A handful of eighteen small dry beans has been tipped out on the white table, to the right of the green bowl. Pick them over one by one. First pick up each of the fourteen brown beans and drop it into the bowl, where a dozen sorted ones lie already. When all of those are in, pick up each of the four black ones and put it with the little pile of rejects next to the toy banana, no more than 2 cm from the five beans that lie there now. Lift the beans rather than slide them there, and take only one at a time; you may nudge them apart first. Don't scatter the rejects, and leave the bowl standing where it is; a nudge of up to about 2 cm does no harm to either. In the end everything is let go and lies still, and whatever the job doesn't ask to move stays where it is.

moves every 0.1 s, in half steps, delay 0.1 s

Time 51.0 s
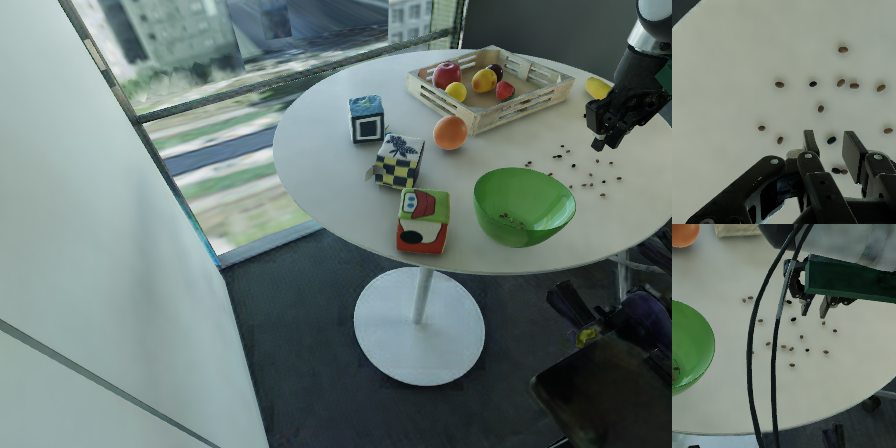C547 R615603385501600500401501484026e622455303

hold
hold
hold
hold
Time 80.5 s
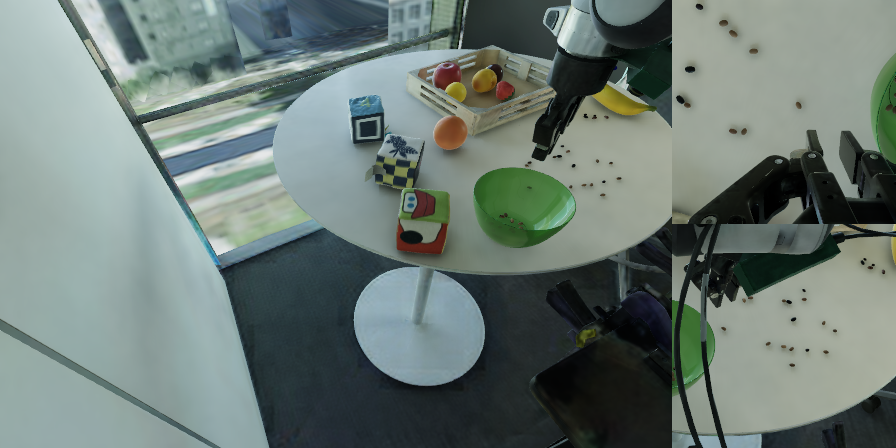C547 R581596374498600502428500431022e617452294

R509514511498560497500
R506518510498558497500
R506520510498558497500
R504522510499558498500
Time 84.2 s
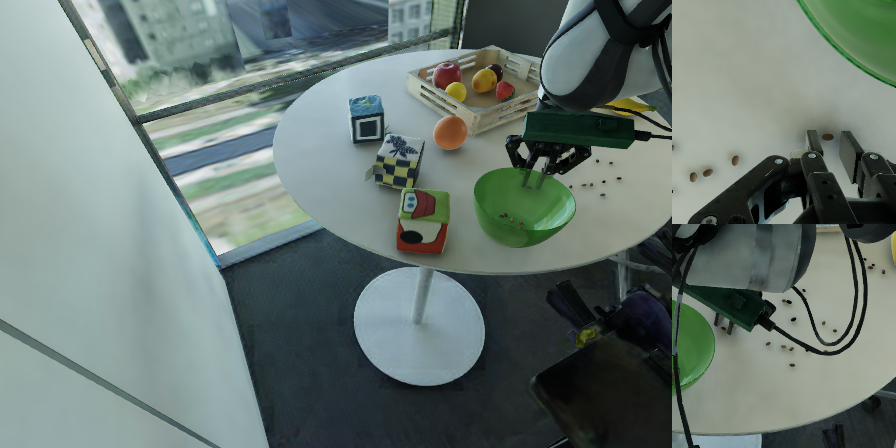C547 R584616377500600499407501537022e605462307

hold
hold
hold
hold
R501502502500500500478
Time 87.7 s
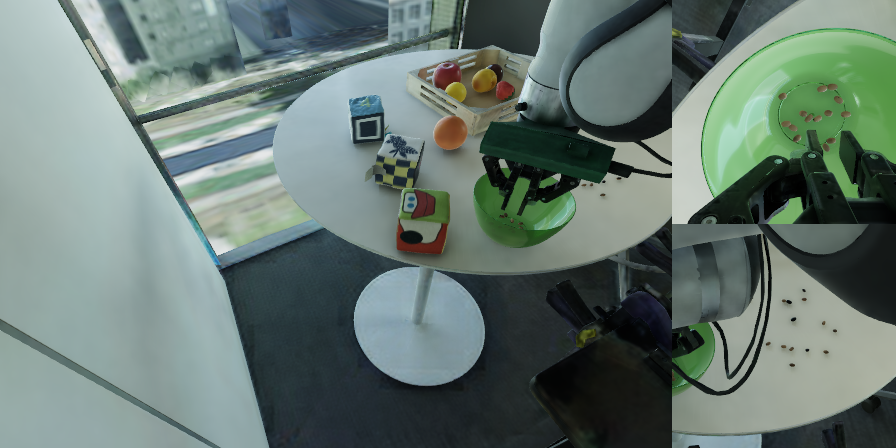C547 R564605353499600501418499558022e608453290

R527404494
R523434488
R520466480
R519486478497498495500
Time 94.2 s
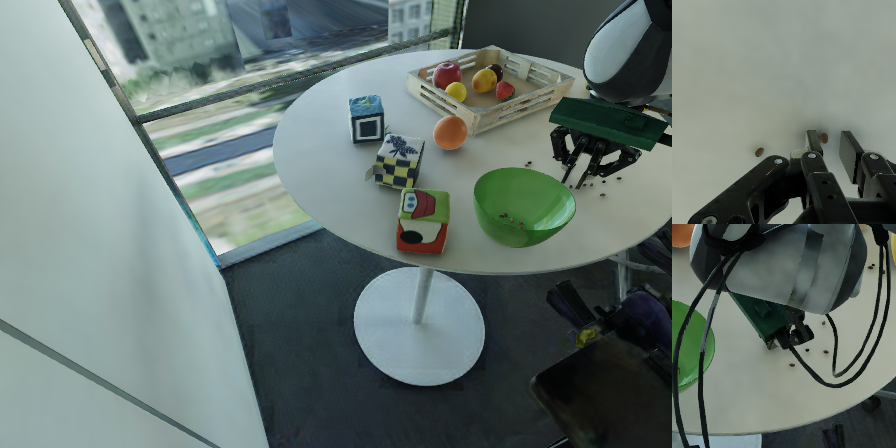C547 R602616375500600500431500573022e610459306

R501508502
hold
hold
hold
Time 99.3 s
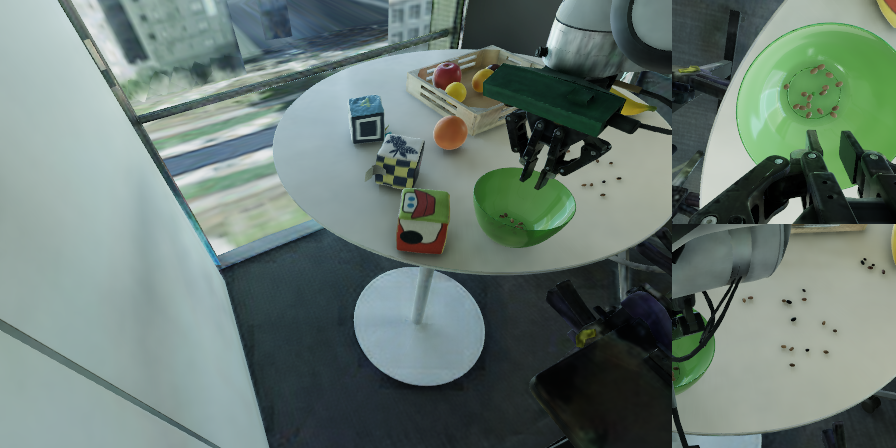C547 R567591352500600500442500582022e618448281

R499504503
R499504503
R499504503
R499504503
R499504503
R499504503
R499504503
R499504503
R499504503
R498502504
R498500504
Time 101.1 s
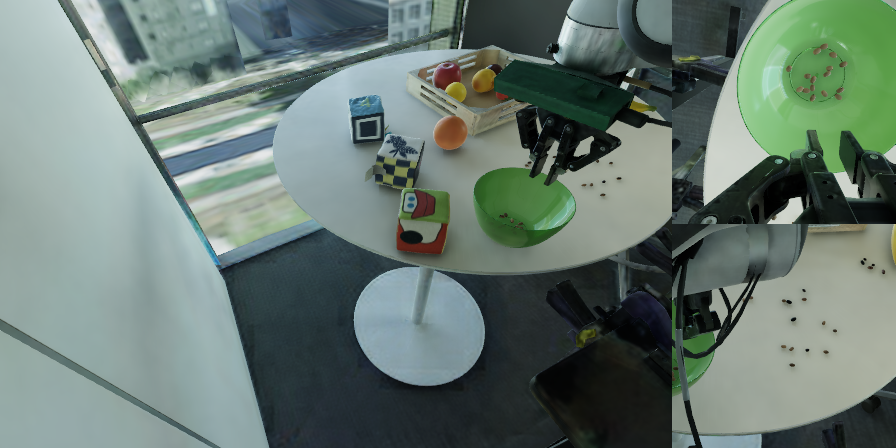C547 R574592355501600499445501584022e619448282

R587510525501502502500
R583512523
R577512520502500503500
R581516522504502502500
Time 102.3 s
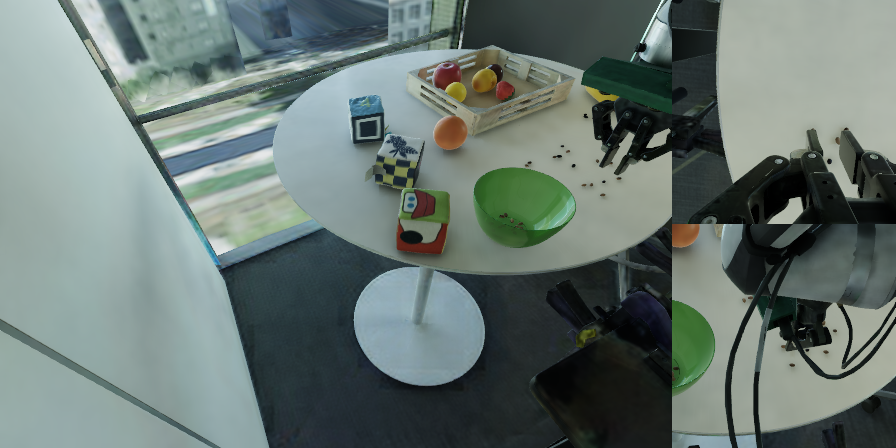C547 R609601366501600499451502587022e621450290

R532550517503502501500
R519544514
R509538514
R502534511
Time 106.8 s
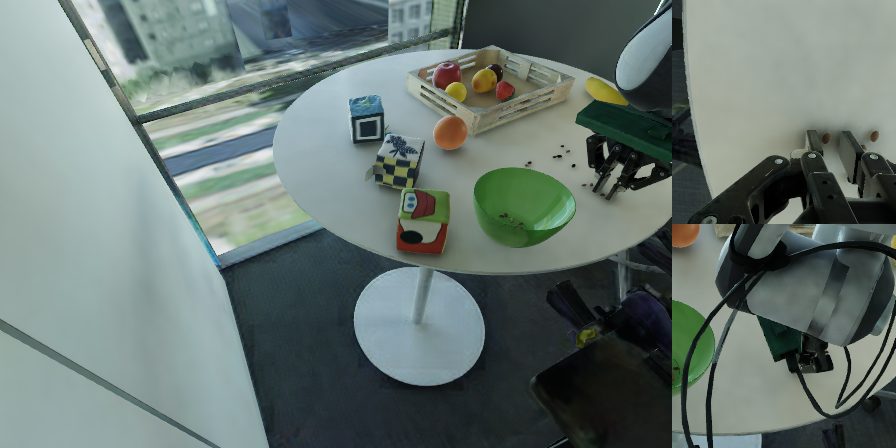C547 R614617369500600500452500588022e613458305

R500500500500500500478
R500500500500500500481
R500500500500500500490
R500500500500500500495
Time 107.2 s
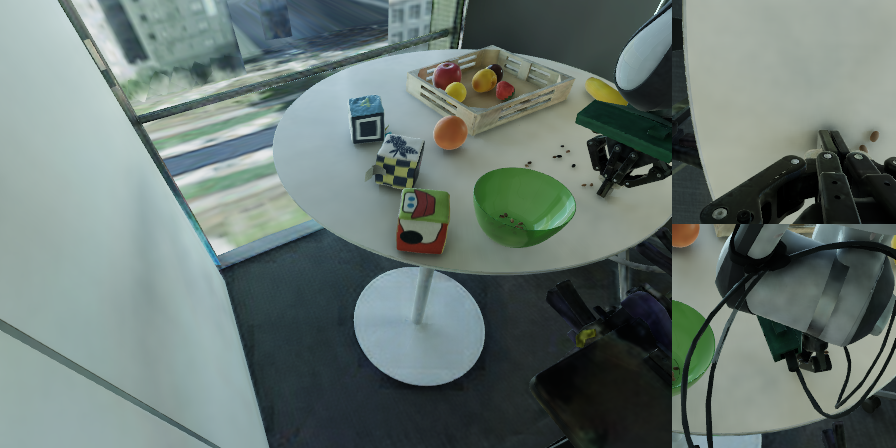C547 R613617369500600500452500588005e613458305

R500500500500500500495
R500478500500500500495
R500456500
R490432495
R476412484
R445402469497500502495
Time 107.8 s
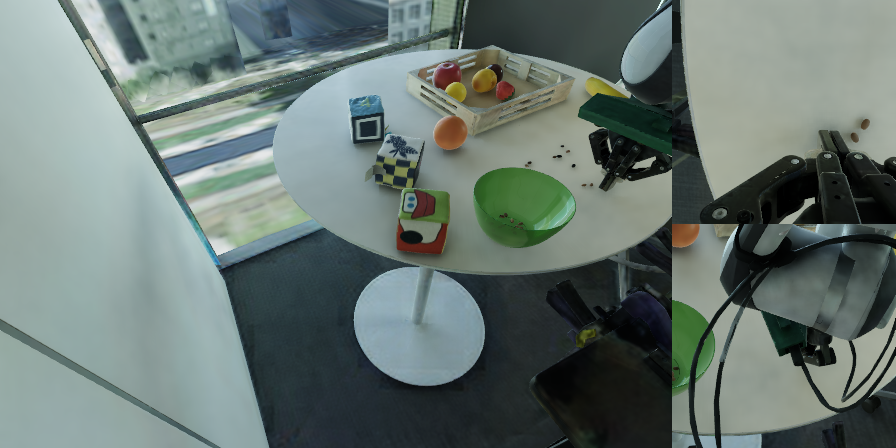C547 R614614371501600501451500587005e614456302

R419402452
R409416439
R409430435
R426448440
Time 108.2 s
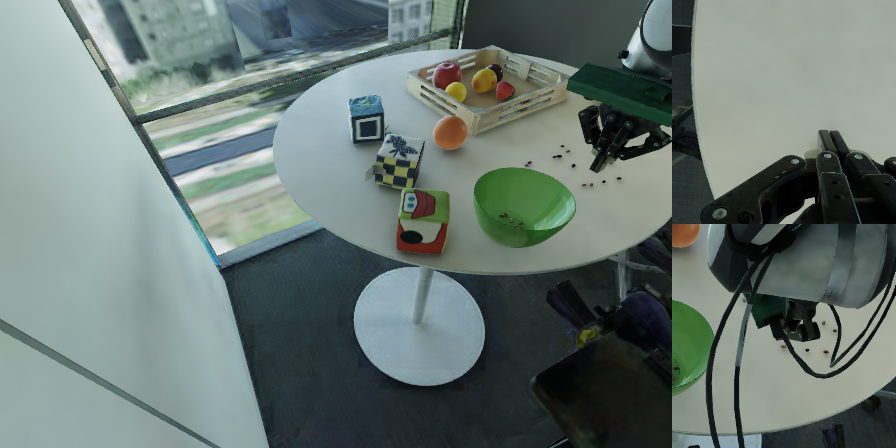C547 R603602369500600501449499586005e618451292

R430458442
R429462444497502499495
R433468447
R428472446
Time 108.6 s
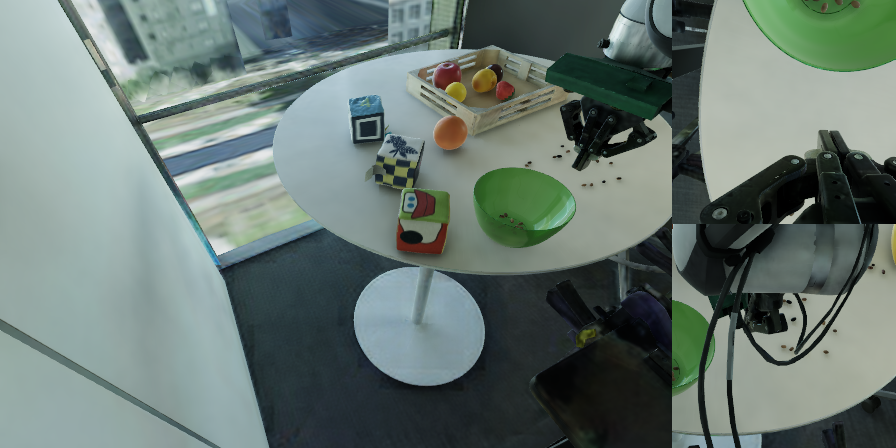C547 R591596364499600501449499586005e620449286

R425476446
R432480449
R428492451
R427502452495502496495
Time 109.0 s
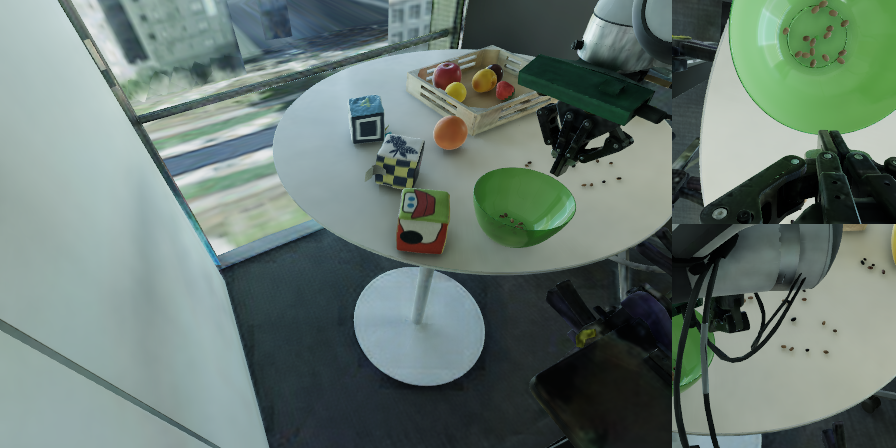C547 R579594359498600501448498586005e620448283

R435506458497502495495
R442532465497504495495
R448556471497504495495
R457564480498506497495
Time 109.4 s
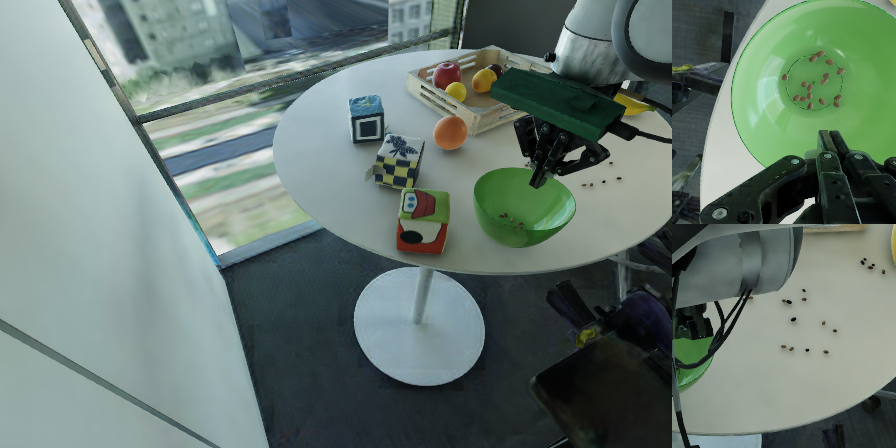C547 R569595353499600500447499585005e616449283

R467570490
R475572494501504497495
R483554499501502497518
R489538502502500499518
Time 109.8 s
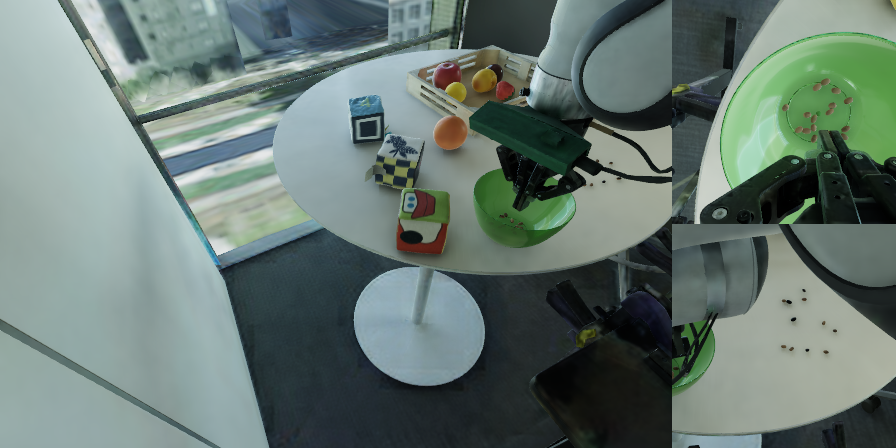C547 R565605351500600499448501585005e608452288

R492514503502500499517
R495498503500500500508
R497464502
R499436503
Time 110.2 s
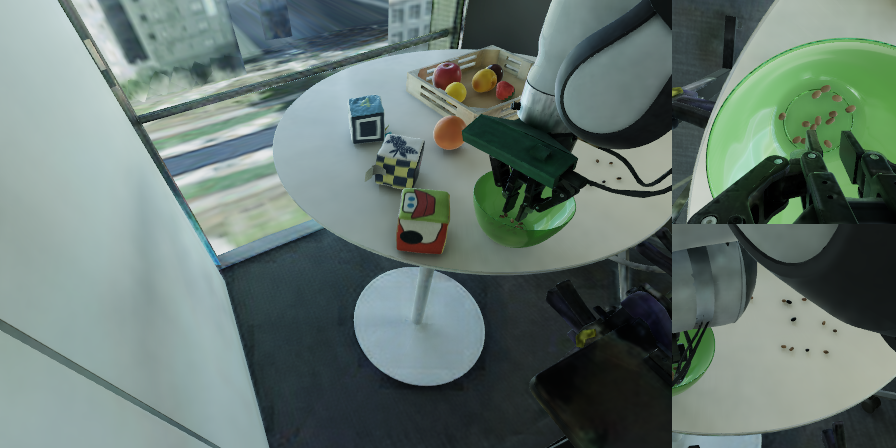C547 R564608351500600499448501585022e605453290

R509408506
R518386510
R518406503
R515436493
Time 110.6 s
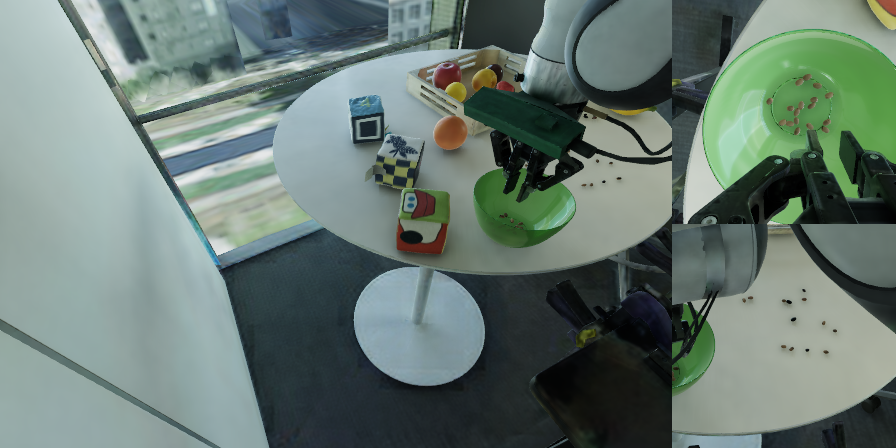C547 R564598355499600500446500584022e610451287

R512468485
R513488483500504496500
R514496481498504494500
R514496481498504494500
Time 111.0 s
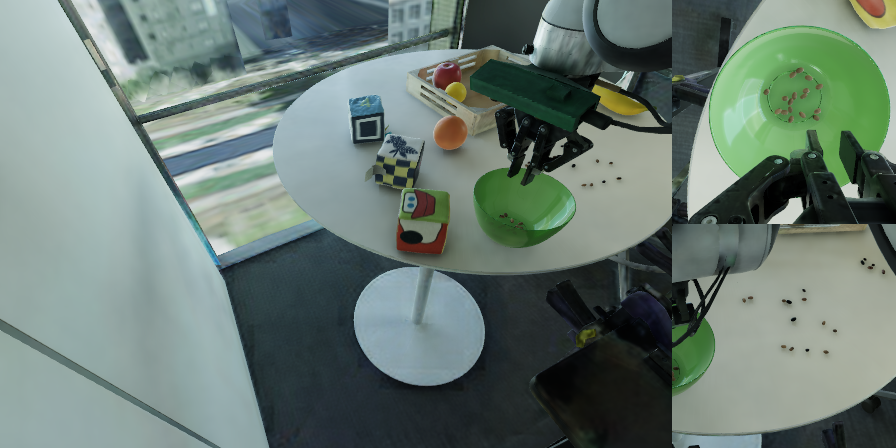C547 R564593356498600500446499584022e615449284

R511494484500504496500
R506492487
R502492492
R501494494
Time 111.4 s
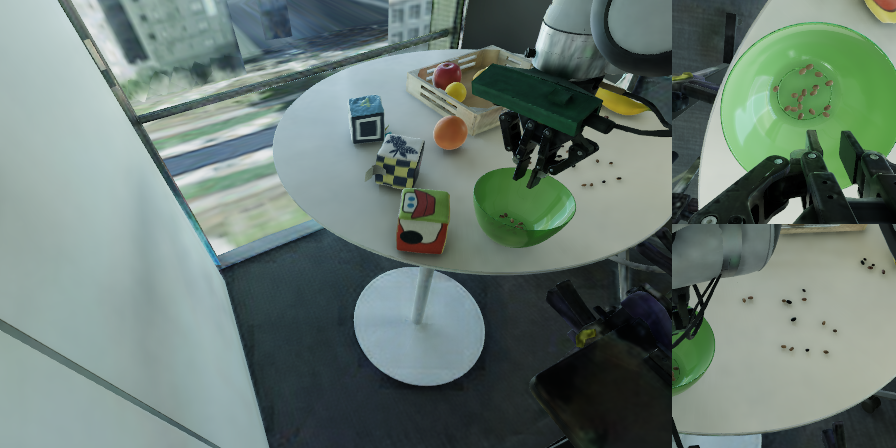C547 R566593354501600500448501585022e616449283

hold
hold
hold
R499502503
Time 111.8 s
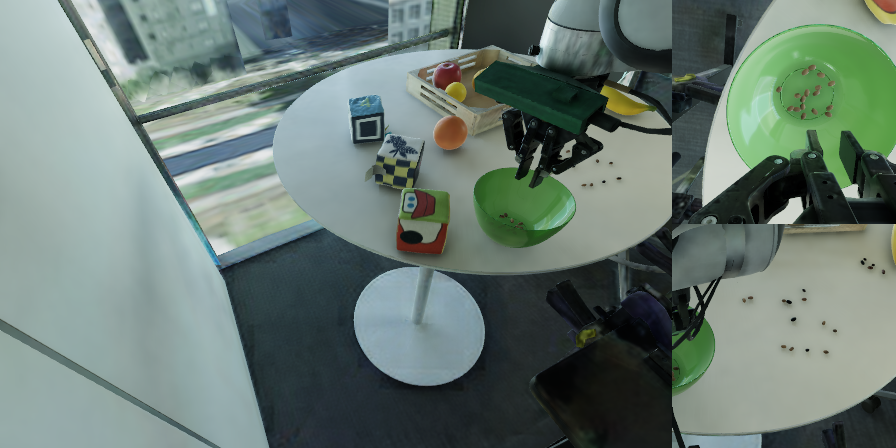C547 R566592353500600500448500585022e617448282

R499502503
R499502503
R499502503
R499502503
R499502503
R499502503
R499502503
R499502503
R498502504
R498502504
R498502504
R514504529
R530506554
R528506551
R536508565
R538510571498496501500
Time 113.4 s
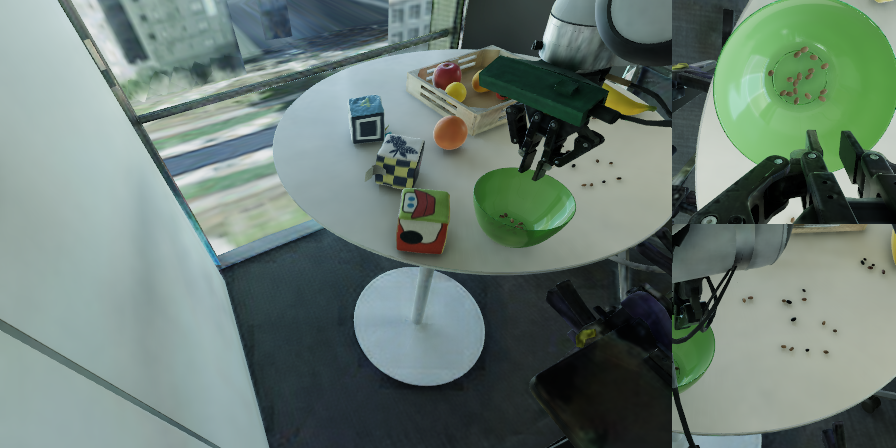C547 R569592358501600500449500586022e616449284

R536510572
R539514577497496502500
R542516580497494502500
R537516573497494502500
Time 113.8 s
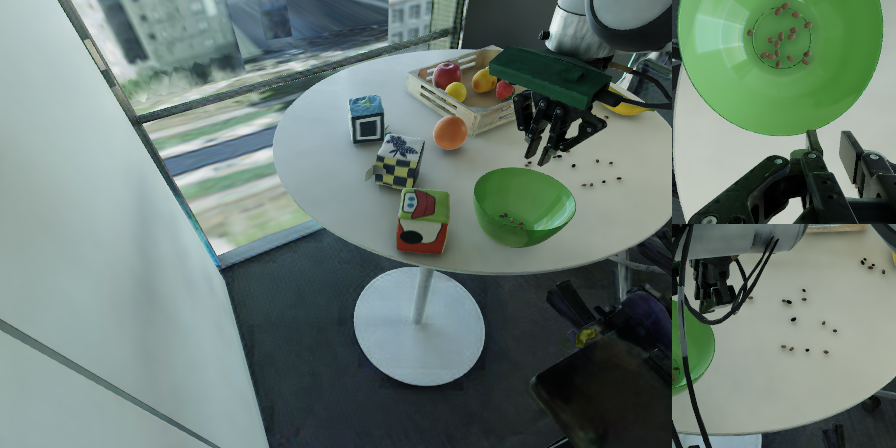C547 R576593368501600501448500586022e614450288

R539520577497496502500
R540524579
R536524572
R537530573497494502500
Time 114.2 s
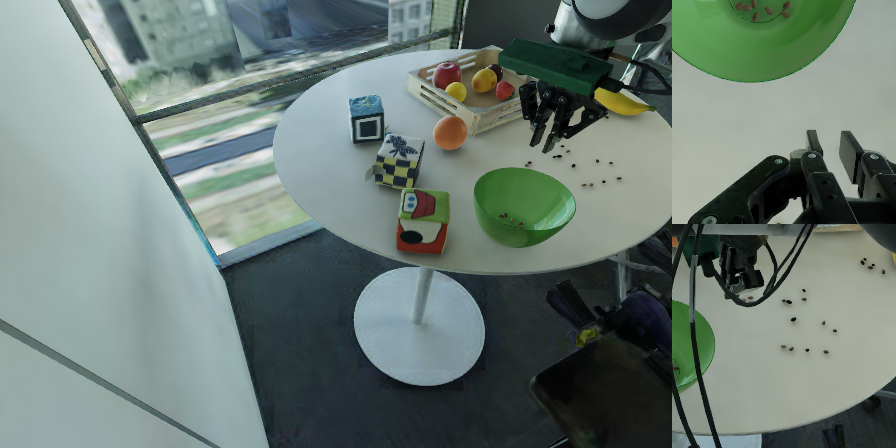C547 R582595379501600501448500585022e612453294

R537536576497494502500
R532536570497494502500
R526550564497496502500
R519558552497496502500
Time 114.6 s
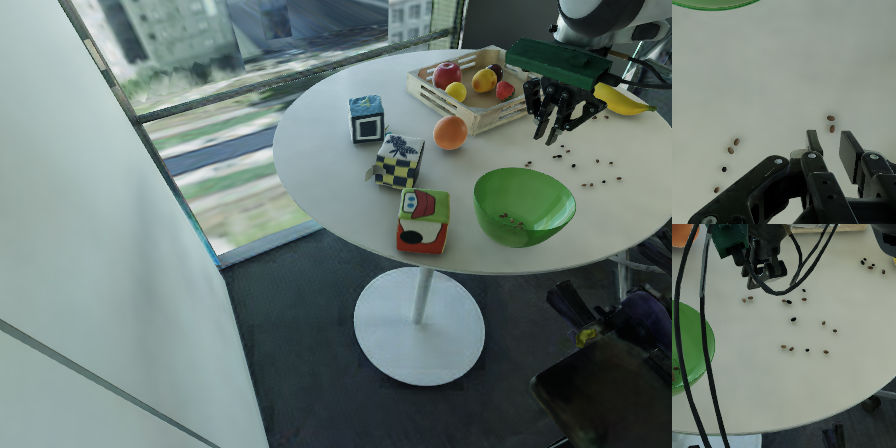C547 R589599389502600501446500584022e609457302

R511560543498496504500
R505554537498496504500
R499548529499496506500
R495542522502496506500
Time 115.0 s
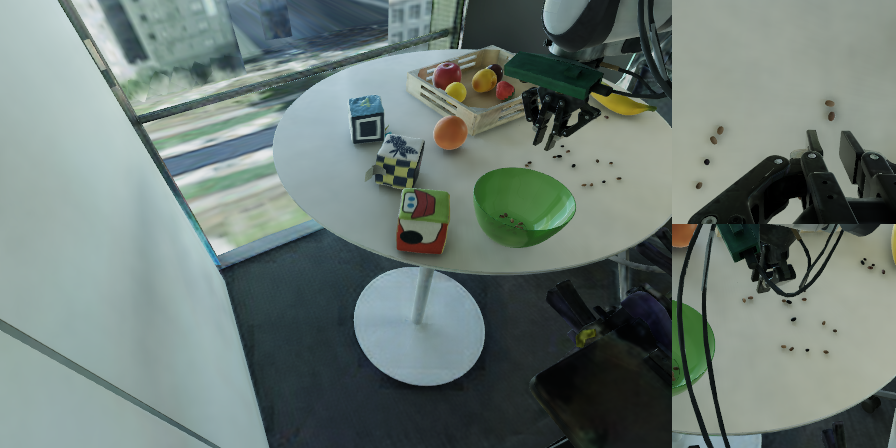C547 R593606394503600499446502584022e606462308

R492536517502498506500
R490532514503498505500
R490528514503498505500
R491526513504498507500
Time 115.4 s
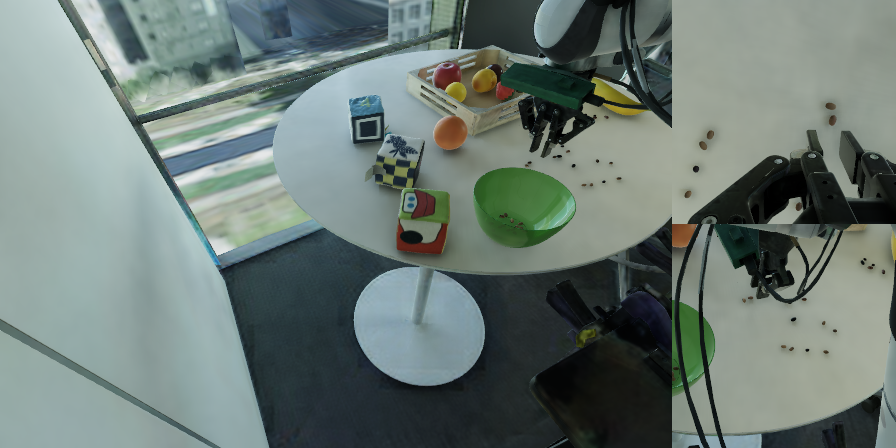C547 R593611395503600498446503584022e604466312

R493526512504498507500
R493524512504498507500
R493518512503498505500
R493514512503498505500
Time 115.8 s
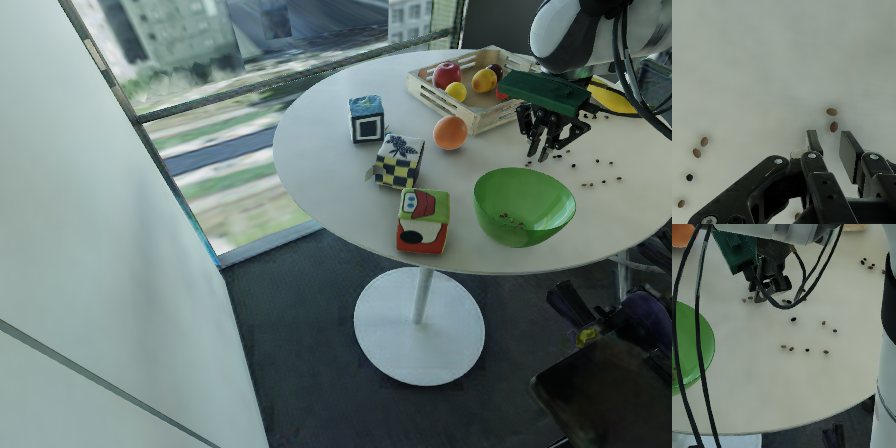C547 R593614395503600498446503584022e604467313

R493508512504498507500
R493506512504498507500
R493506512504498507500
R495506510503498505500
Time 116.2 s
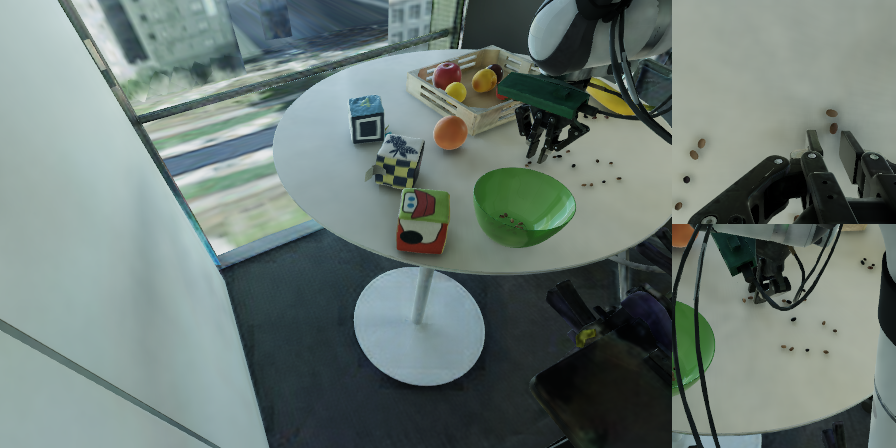C547 R593615395502600498445503584022e603468314

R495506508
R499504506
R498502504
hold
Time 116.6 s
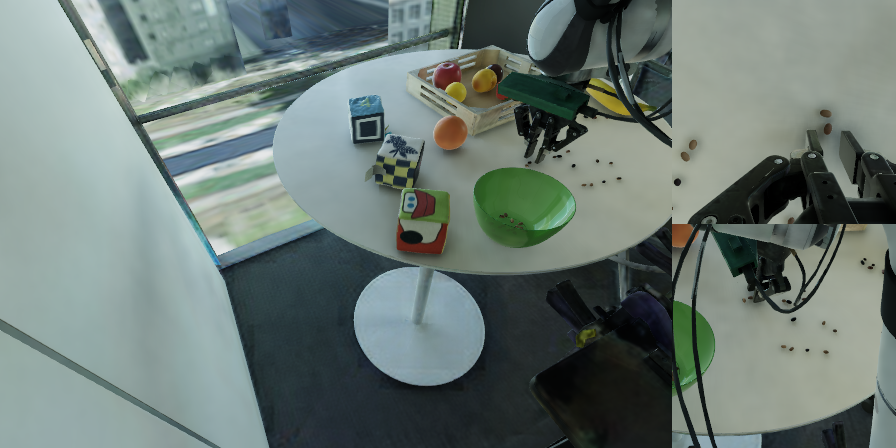C547 R592615396501600499445501583022e604468314

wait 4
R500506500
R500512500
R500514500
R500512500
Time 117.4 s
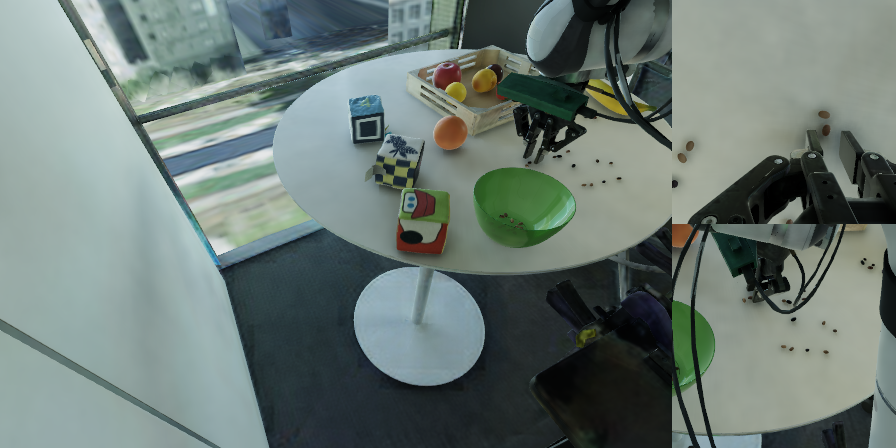C547 R592616397500600500445501583022e604468315

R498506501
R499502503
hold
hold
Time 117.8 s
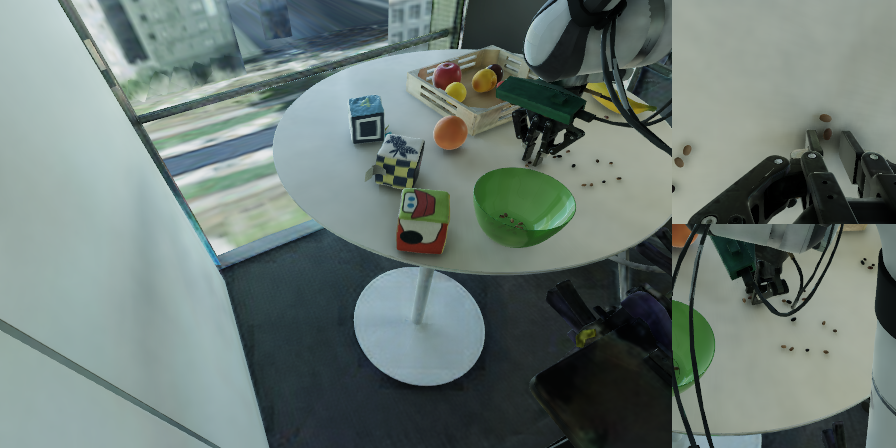C547 R592617397501600500445501583022e603469315

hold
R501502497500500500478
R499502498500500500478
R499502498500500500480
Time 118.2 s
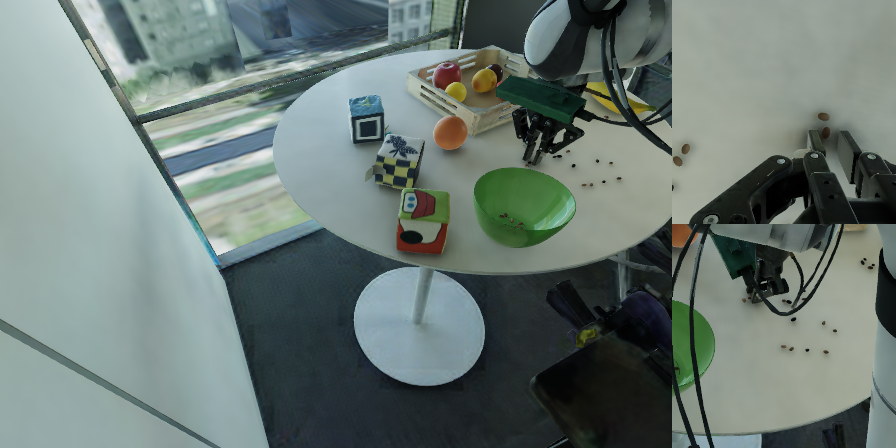C547 R592617397501600500445501583015e603469316

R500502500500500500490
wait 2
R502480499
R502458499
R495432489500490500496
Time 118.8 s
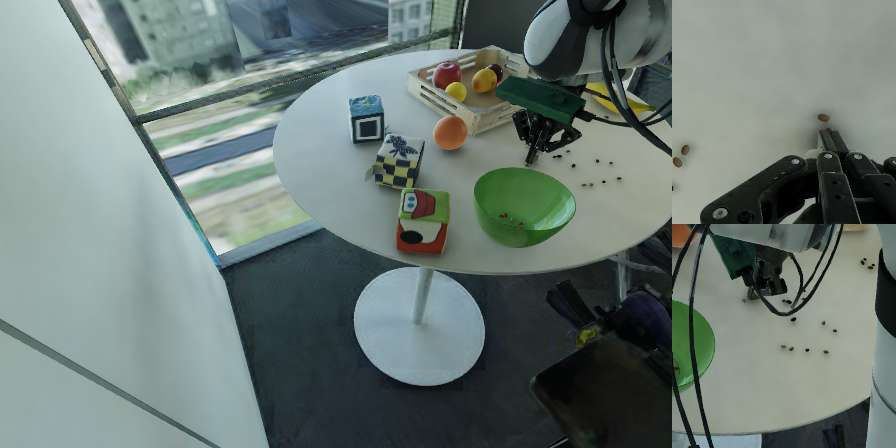C547 R592617397500600500445500583004e604469315

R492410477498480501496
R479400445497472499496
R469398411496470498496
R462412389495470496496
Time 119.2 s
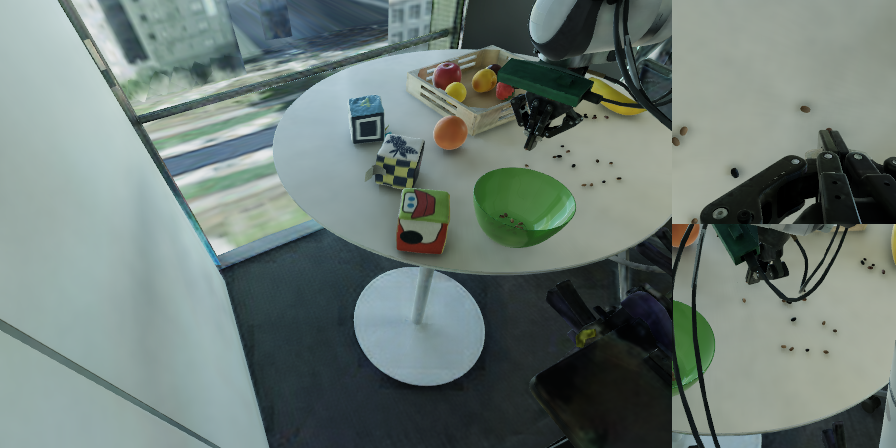C547 R588608398499600502438498578004e606465311

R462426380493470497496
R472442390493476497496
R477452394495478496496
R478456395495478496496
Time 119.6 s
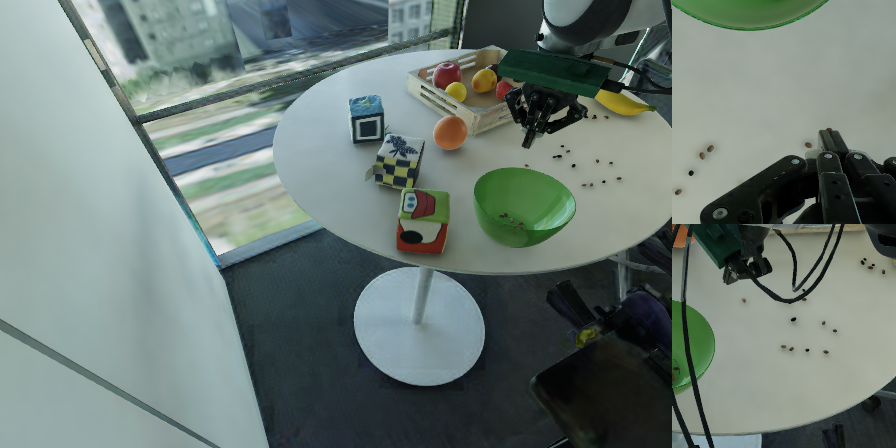C547 R580599386499600502427498568004e609457301

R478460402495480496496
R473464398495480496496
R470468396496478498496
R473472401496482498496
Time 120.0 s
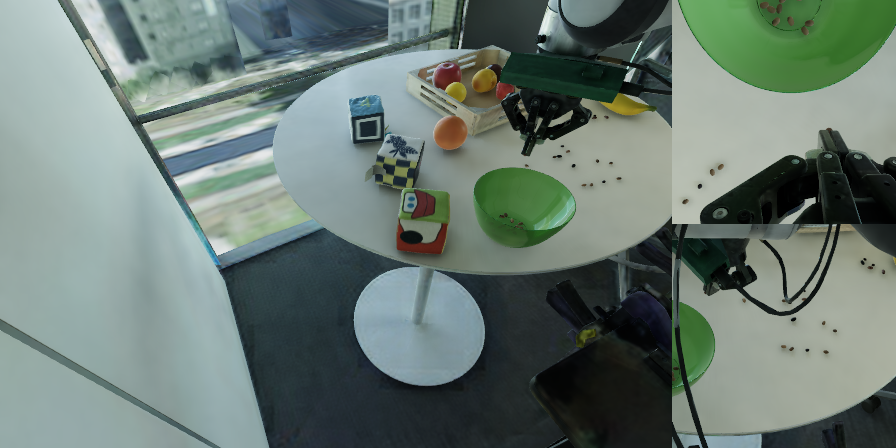C547 R575595375499600501419498559004e611453294

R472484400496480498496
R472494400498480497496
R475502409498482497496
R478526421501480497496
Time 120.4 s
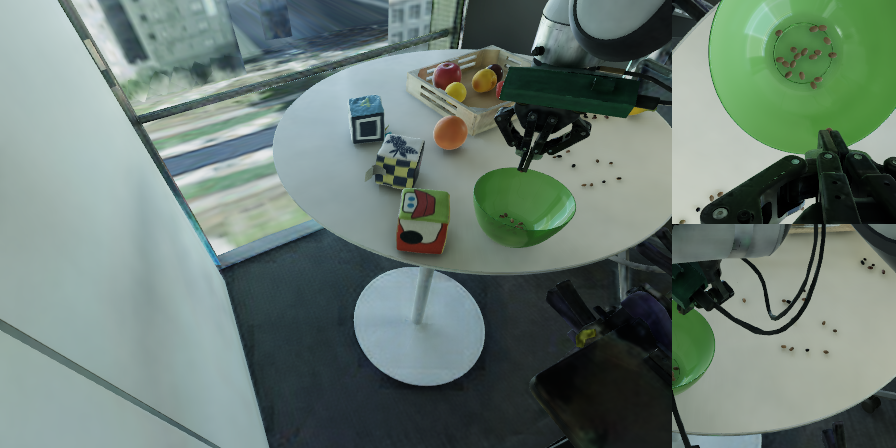C547 R568595363499600499413500549004e613451289

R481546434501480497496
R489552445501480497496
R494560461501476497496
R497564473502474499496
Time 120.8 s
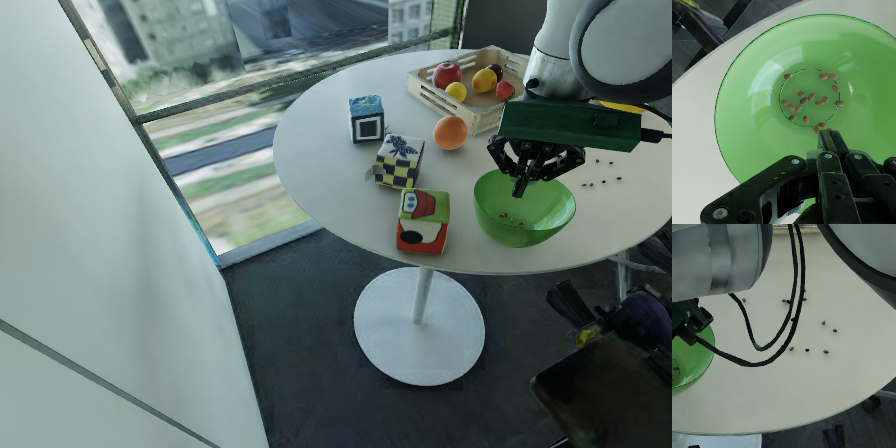C547 R564600354500600499408500540004e610451288

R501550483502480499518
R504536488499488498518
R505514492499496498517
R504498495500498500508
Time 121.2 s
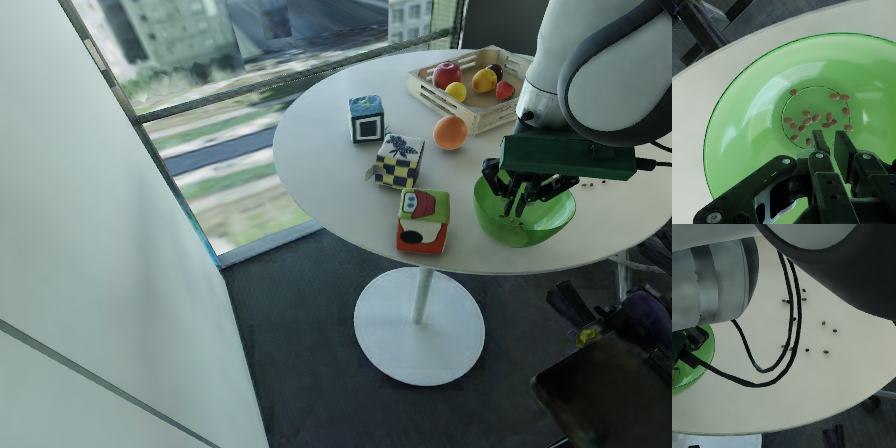C547 R564608351500600499405500531018e606454291

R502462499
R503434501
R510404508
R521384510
